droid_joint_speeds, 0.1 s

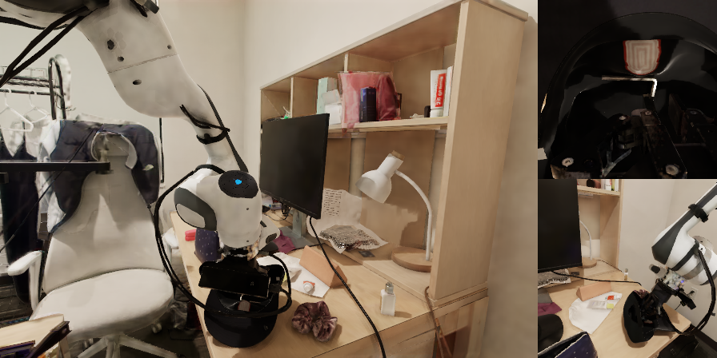R joints -26 19 29 -138 64 161 -108, 520 64 49, 25 43 -86, -77 63 9, 20. Camera 225 -489 418, 55 82 -14, 83 -56 2

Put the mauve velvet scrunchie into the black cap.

[-0.10, -0.60, -0.18, -0.19, -0.29, -0.51, 0.28, 0.77]
